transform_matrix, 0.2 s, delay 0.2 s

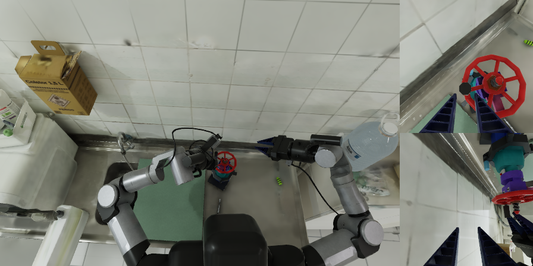R 472 -208 291, 41 69 -60, -86 51 0, 28. L 442 -10 260, 45 -50 -74, -75 -67 -1, 27. Camera 58 50 1170, 48 0 -88, -2 -100 -1
right matrix: -0.314 -0.858 0.408 0.472 -0.516 0.514 0.685 -0.208 -0.797 0.005 -0.604 0.291; gripper: 0.028
left matrix: 0.487 -0.746 0.455 0.442 -0.552 -0.666 -0.502 -0.010 0.677 -0.007 -0.736 0.260; gripper: 0.027

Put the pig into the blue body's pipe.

right matrix: -0.185 -0.899 0.397 0.453 -0.591 0.425 0.686 -0.215 -0.785 -0.108 -0.610 0.287
left matrix: 0.491 -0.747 0.449 0.427 -0.555 -0.665 -0.500 -0.001 0.672 -0.004 -0.741 0.276
